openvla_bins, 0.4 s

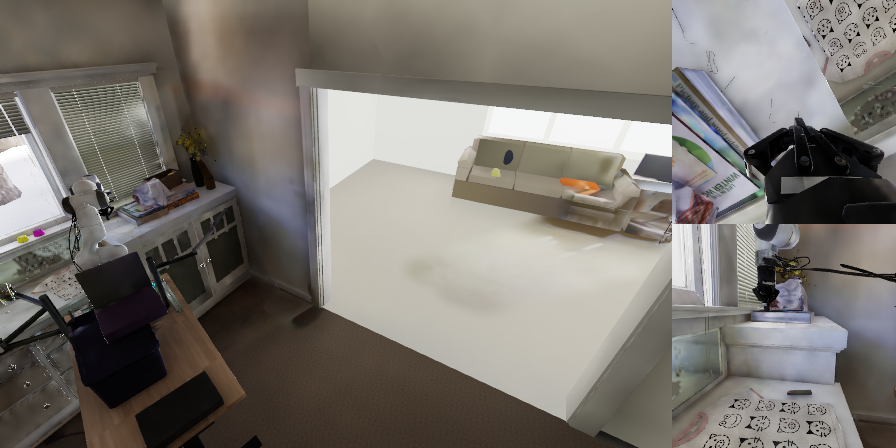R -1701 -42 2355, 1 85 52, -92 22 -34, 2. Camera 1477, 0 -85 -52

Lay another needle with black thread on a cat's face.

114 152 91 128 128 128 1
